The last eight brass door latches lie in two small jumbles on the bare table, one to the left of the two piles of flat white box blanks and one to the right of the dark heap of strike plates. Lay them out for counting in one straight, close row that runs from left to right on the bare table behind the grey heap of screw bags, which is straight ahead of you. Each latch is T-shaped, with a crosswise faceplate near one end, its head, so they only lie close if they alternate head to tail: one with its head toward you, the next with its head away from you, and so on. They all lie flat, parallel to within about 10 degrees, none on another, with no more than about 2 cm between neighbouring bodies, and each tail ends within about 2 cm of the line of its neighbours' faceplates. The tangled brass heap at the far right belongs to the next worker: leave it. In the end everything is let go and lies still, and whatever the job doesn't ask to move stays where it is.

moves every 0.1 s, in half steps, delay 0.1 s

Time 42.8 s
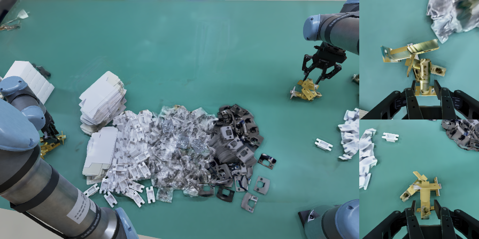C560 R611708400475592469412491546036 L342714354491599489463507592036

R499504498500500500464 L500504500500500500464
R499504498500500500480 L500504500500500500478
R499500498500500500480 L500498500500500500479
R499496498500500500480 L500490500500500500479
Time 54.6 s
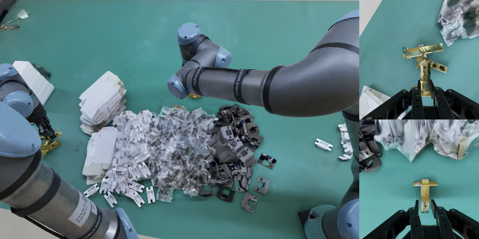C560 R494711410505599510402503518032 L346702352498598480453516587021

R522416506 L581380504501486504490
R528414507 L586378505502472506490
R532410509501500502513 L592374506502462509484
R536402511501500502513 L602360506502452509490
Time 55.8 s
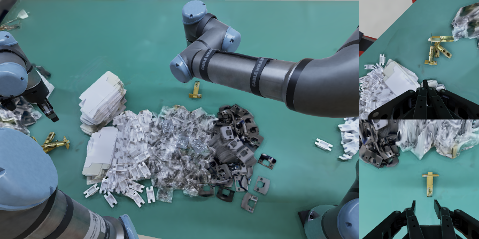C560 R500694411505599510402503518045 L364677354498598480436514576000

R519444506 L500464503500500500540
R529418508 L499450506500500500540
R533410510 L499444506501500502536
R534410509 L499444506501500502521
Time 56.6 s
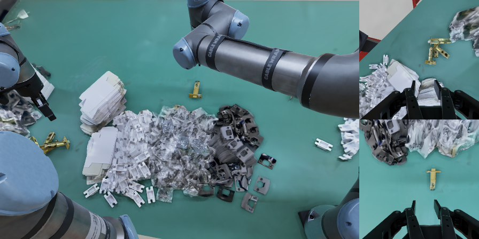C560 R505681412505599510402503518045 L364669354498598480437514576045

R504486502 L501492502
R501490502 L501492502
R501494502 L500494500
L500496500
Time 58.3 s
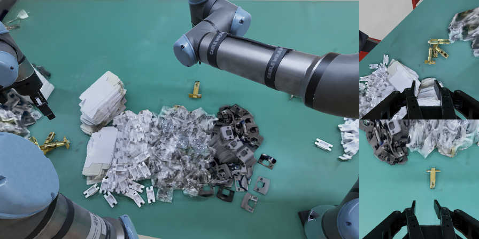C560 R505679413504599510402503518045 L364667354497598480436513576045

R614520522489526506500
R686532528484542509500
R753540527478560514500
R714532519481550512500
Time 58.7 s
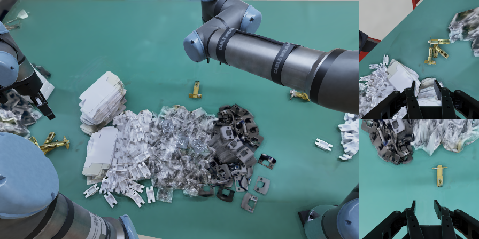C560 R517682415503600506404502527045 L364668354497598480436513576045

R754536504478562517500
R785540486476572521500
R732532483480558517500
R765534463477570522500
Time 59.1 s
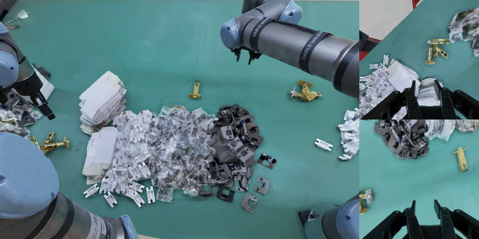C560 R548687416497600496414500550045 L364668354497598480436514576045

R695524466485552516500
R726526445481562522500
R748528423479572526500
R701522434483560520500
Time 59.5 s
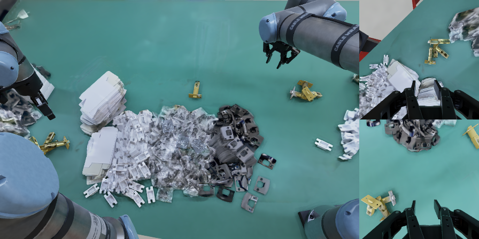C560 R576691412487599489429498571045 L364668354497598480436514576045

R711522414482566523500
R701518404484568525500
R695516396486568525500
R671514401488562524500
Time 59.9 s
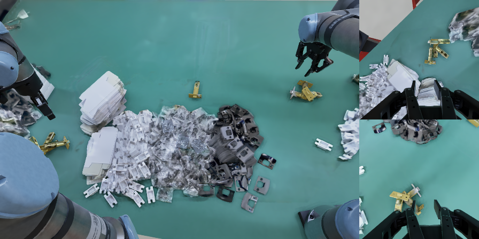C560 R602694402474596487452499588045 L364668354497598480436514576045

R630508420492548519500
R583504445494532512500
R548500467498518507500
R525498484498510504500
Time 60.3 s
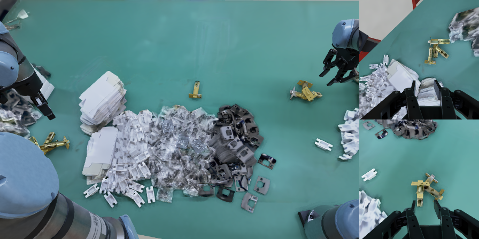C560 R620696391464593490473500596045 L364668354497598480436514576045

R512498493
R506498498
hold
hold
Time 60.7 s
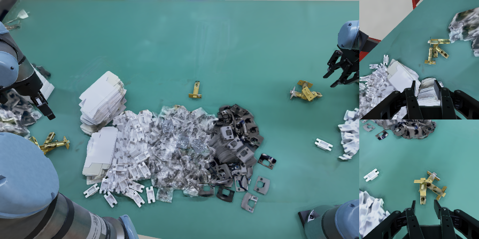C560 R621696390463592490475500597045 L364668354497598480436514576045

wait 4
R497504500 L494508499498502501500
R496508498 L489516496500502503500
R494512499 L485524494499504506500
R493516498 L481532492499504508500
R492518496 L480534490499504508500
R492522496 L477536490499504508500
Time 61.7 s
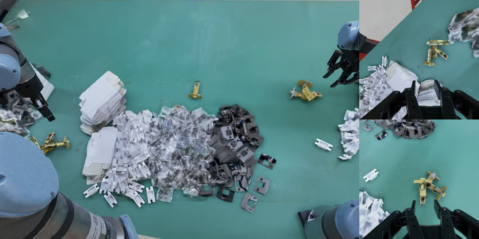C560 R621697390463592491475500597045 L362670353495598480437512577045

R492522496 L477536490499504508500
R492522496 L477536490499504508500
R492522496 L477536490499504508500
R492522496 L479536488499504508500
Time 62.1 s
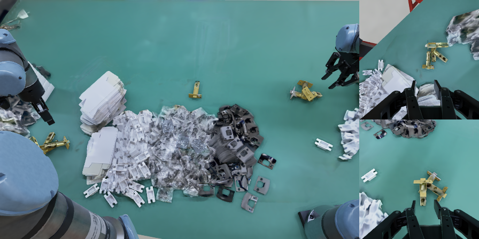C560 R620699390463592491475500597045 L359675352491597480438510578045

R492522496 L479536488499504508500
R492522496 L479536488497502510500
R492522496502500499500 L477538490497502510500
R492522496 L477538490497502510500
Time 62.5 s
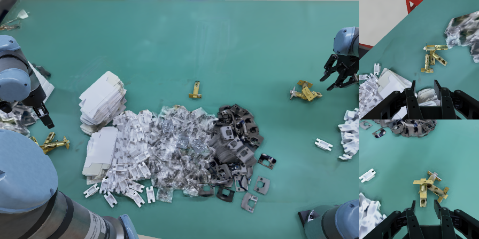C560 R619701390463592491475500597045 L357678351487597479439509579045

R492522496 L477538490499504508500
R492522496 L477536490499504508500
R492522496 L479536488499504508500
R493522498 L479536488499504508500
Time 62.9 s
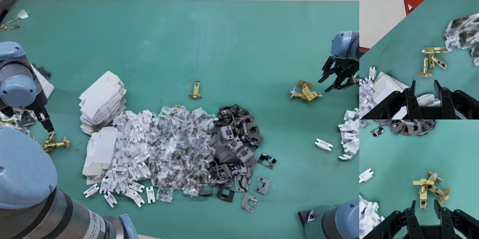C560 R618703390463592491475499597045 L355682350484596479439507579045

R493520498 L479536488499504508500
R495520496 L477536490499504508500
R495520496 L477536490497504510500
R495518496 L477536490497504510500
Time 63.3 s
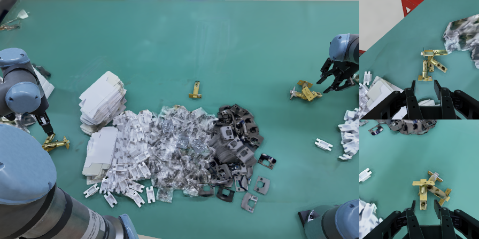C560 R618704389463593492475499597045 L352687349480596479441505580045

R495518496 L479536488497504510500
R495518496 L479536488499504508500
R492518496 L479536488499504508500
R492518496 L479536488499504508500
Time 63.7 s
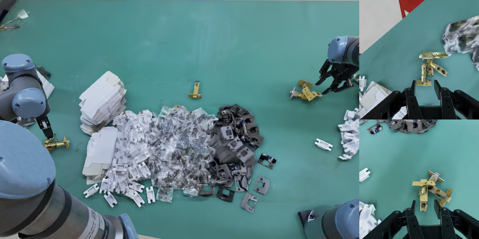C560 R617706389463593492475499597045 L349691348476595478442504581045

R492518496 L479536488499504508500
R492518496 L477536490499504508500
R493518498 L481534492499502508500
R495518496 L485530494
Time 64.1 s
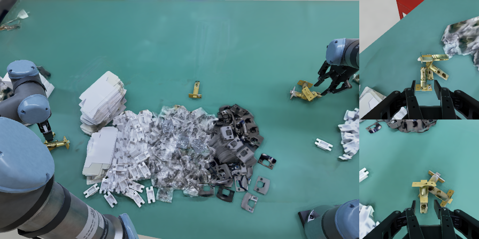C560 R616708389463593492475499597045 L347695346472594478443502582045

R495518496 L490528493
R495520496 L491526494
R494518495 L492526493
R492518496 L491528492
